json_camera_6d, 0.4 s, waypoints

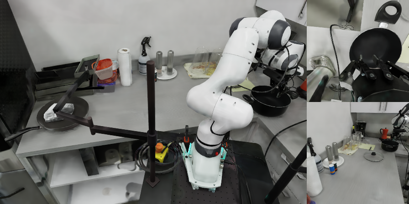R 768 -51 1277, 6 77 63, -29 -59 75, 44. Camera 906, 0 -78 -62
{"arm": {"position": [0.768, -0.051, 1.277], "rotation": [-0.957, 0.224, -0.187, -0.286, -0.592, 0.753], "gripper": 0.044}}

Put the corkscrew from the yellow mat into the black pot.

{"arm": {"position": [0.674, -0.140, 1.392], "rotation": [-0.936, 0.351, -0.013, -0.237, -0.603, 0.762], "gripper": 0.044}}
